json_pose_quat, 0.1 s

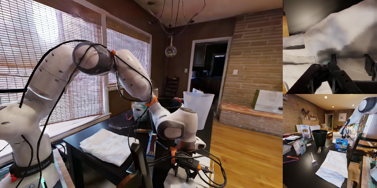R 480 -418 24, -2 -3 -100, -16 99 -2, 50. Camera 1 -601 537, 70 68 -21, 70 -71 2
{"arm": {"position": [0.480, -0.418, 0.024], "rotation": [0.009, 0.079, -0.997, 0.012], "gripper": 0.050}}

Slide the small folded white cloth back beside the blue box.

{"arm": {"position": [0.469, -0.414, 0.020], "rotation": [0.002, 0.076, -0.997, -0.001]}}
